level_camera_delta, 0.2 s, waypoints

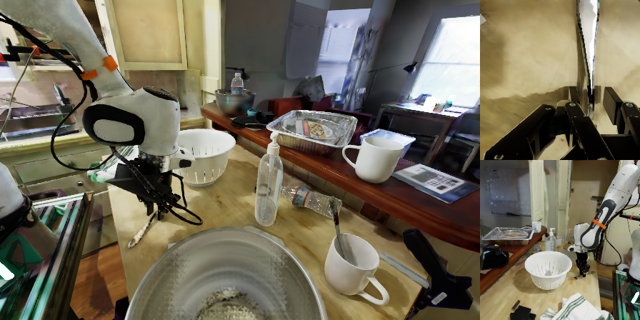R -229 406 430, -19 98 1, -94 -19 30, 32. Camera 424, 2 46 89, 100 -4 0

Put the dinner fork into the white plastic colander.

R500500500500500500468
